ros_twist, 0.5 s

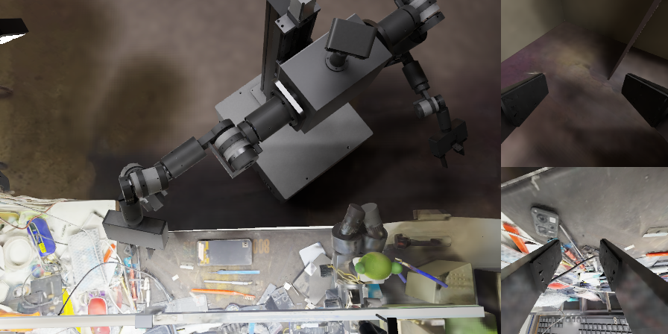R 173 -778 54, 34 -37 -86, 74 67 1, 42. L 578 396 -436, 76 -1 -65, -2 -100 -1, 86. Base. Head -52 25. Camera 329 -507 1181, -15 11 -98, 60 80 0

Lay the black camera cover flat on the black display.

right_twist: {linear: {x: -0.076, y: -0.050, z: -0.010}, angular: {x: 0.03, y: 0.03, z: -0.60}}
right_gripper: {position: 0.042}
left_twist: {linear: {x: 0.000, y: 0.000, z: 0.000}, angular: {x: 0.00, y: 0.00, z: 0.00}}
left_gripper: {position: 0.086}
cmd_vel: {linear: {x: 0.000, y: 0.000}, angular: {z: 0.000}}
head: {pan: 0.00, tilt: 0.00}
